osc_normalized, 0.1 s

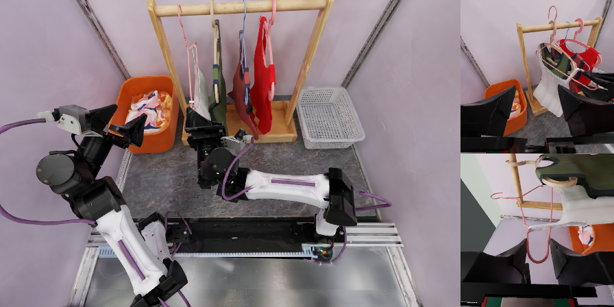R 251 130 429, 99 8 11, 11 -2 -99, 45. L 227 293 478, 91 -33 24, -33 -94 -6, 85. Camera -111 14 855, 49 3 -87, 1 -100 -3

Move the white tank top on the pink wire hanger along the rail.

[0.044, 0.008, -0.009, -0.005, -0.002, -0.003, 1.00, 0.000, 0.000, 0.000, 0.000, 0.000, 0.000, -1.00]
